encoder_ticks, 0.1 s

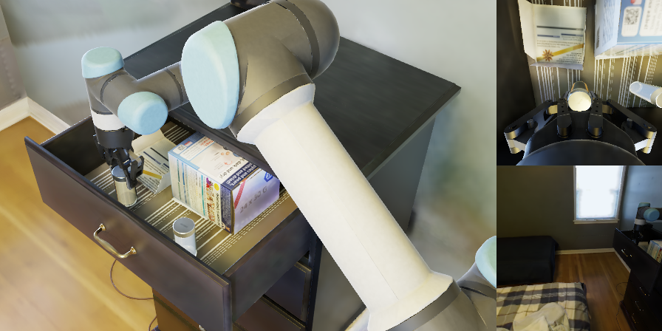R joints -188 -31 69 -128 -90 81, 784 31 -93, 0 0 -100, -100 -2 0, 42. Camera -62 564 818, 50 -55 -67, -74 -67 0
-86,1699,2828,594,1026,2972,42

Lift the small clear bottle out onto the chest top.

-87,1694,2830,596,1026,2971,24
